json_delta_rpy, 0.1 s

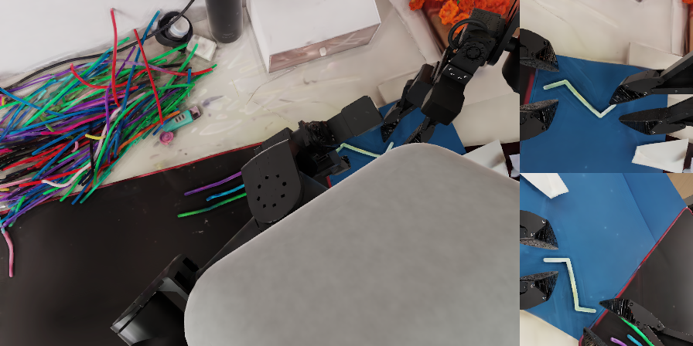R 251 -272 37, -33 37 -87, 75 66 0, 29. L 275 -165 36, 6 -50 -87, -99 -12 1, 37. Camera 151 35 868, 15 -5 -99, -32 -95 0

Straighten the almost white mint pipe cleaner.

{"right": {"position": {"x": -0.9, "y": 1.1, "z": -3.4}, "rotation": {"roll": 0.1, "pitch": 0.0, "yaw": 0.2}, "grip": 0.32}, "left": {"position": {"x": 2.5, "y": -0.3, "z": -3.9}, "rotation": {"roll": -0.1, "pitch": -0.5, "yaw": 0.5}, "grip": 0.41}}
